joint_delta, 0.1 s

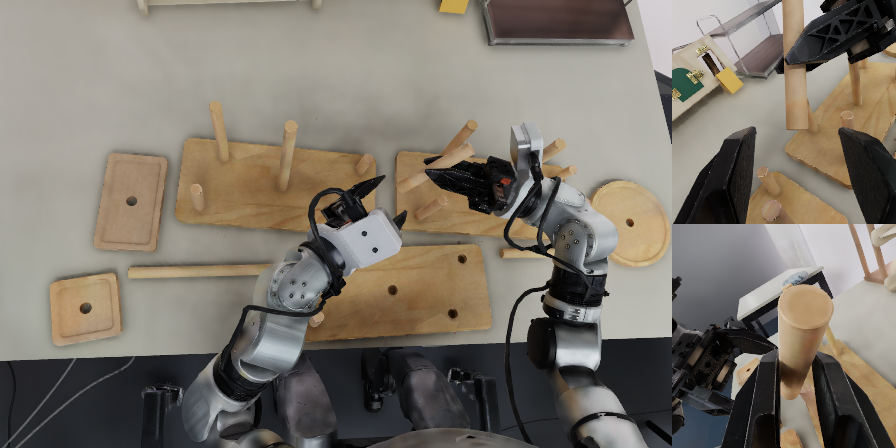R joints -54 -15 -9 16 32 57 61, 357 4 204, 22 97 6, 86 -16 -49, 15. L joints -27 37 1 -39 -23 52 -32, 321 54 189, 67 -71 -20, -73 -61 -30, 45. Camera 146 204 704, 26 -15 -95, 0 -99 16

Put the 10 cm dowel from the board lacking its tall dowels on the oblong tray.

R500500501500500498501485 L500500500500500500500500
